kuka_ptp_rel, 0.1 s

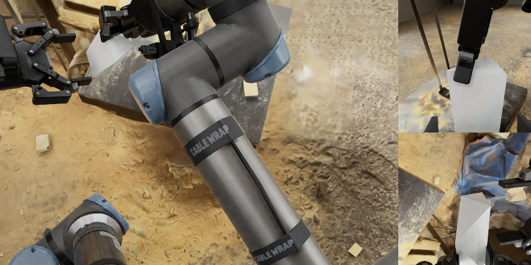R joints -41 -109 -68 -67 122 -154, 463 252 945, -16 64 -76, -46 63 62, 30. L joints -31 -64 -109 -131 34 130, 411 294 928, 56 -69 -46, -78 -62 -2, 88. Camera 167 28 1586, 25 4 -97, 28 -96 4

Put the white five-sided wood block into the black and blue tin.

R: GRIP(0.0)
L: GRIP(87.5)
